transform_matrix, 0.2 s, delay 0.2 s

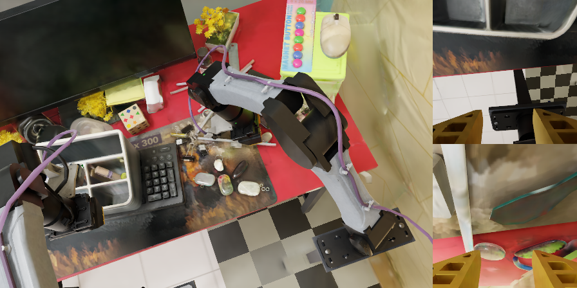R 336 -121 21, -14 -39 -91, 96 -28 -2, 37. L 203 288 199, -1 0 -100, -9 -100 0, 36. Camera 0 3 865, 37 -2 -93, -32 -94 -11
right matrix: 0.243 0.961 -0.135 0.336 0.878 -0.277 -0.391 -0.121 -0.413 -0.024 -0.911 0.021; gripper: 0.037
left matrix: 0.996 -0.087 -0.012 0.203 -0.087 -0.996 0.002 0.288 -0.012 -0.001 -1.000 0.199; gripper: 0.036

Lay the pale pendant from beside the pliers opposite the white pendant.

right matrix: 0.246 0.960 -0.133 0.324 0.879 -0.279 -0.386 -0.115 -0.408 -0.022 -0.913 0.014; gripper: 0.038
left matrix: 0.996 -0.087 -0.012 0.202 -0.087 -0.996 0.002 0.288 -0.012 -0.001 -1.000 0.199; gripper: 0.037
